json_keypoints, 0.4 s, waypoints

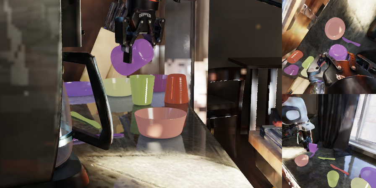R 465 23 165, 7 -5 -100, 72 70 2, 65. Camera 479 1007 271, -2 -98 -19, -100 2 0
{"arm": {"points": [456.4, 28.6, 284.2, 434.2, -6.6, 163.9, 495.3, 52.5, 165.3]}}

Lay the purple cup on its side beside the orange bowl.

{"arm": {"points": [455.8, 21.2, 187.0, 469.6, -33.9, 79.0, 505.0, -6.9, 78.9]}}
